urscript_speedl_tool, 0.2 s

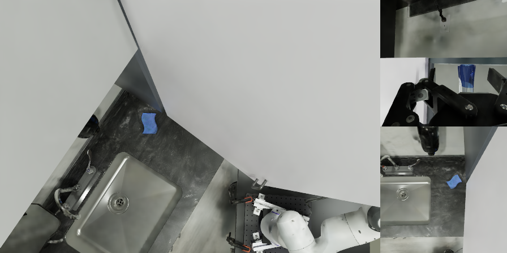R 137 911 345, -47 37 80, -86 3 -51, 88. Camera 1410, 0 99 16, 100 0 0

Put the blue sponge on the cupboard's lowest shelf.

speedl(in_tool([0.258, -0.034, -0.053, -0.06, 0.13, -0.01]), a=5)
rq_move(1)
